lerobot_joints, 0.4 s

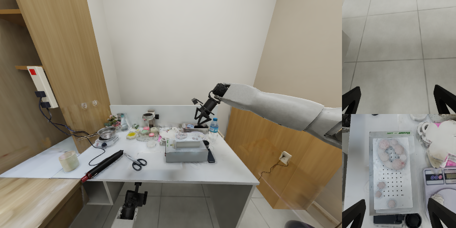R joints -103 -41 89 76 -38 -37 79, 690 -106 256, 2 53 -85, 100 -3 1, 75. L joints -5 8 1 -97 0 41 1, 598 294 -266, 77 8 -63, -1 -99 -14, 89. Torso joints -555. Base. Camera 145 57 494, 94 0 -34, 0 -100 -1
{"right_j1.pos": -102.7, "right_j2.pos": -41.5, "right_j3.pos": 89.1, "right_j4.pos": 76.2, "right_j5.pos": -38.5, "right_j6.pos": -36.9, "right_j7.pos": 78.8, "right_grip.pos": 83, "left_j1.pos": -5.3, "left_j2.pos": 8.5, "left_j3.pos": 0.7, "left_j4.pos": -96.9, "left_j5.pos": -0.3, "left_j6.pos": 41.0, "left_j7.pos": 1.0, "left_grip.pos": 99, "t1.pos": -555.0, "forward.pos": 0.0, "left.pos": 0.0, "turn_left.pos": 0.0}

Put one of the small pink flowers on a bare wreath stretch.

{"right_j1.pos": -99.7, "right_j2.pos": -45.6, "right_j3.pos": 89.0, "right_j4.pos": 81.2, "right_j5.pos": -39.0, "right_j6.pos": -37.6, "right_j7.pos": 74.7, "right_grip.pos": 32, "left_j1.pos": -5.3, "left_j2.pos": 8.5, "left_j3.pos": 0.7, "left_j4.pos": -96.9, "left_j5.pos": -0.3, "left_j6.pos": 41.0, "left_j7.pos": 1.0, "left_grip.pos": 99, "t1.pos": -555.0, "forward.pos": -0.3, "left.pos": 0.0, "turn_left.pos": 0.0}
